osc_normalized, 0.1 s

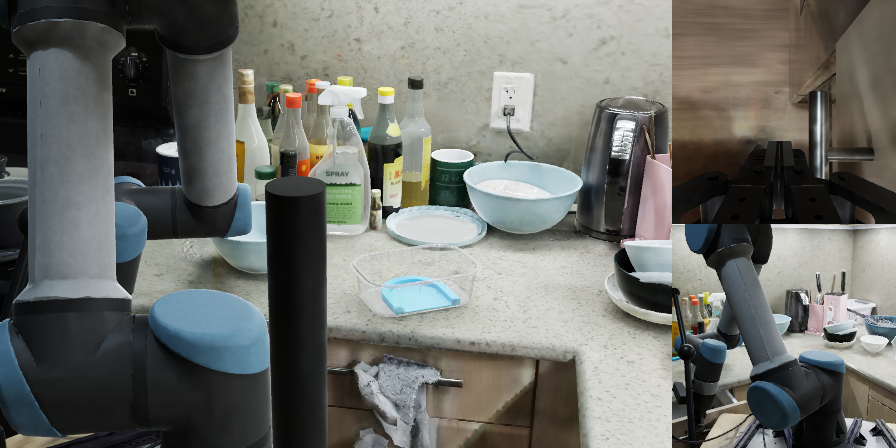R 30 381 -67, -14 26 -96, 80 59 5, 1. Camera -443 -673 631, 63 69 -37, 74 -67 0

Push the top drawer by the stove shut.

[0.027, 0.019, -0.002, 0.026, -0.039, 0.000, 0.99]
